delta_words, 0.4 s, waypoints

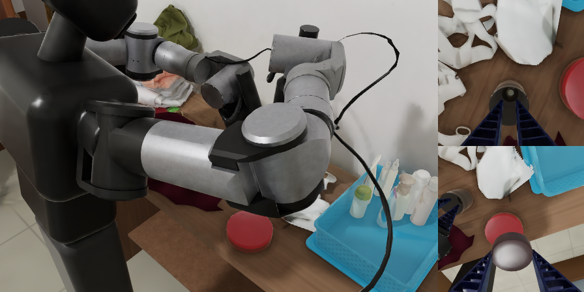R 134 609 627, -1 100 0, 45 1 -90, 53. L 110 729 761, 35 93 -13, -34 0 -94, 19. Camera 790, 0 64 77, 100 0 0

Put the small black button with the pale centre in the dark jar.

R right 0 tipaway 0 close 41 L left 14 up 25 away 5 tipaway 0 open 3
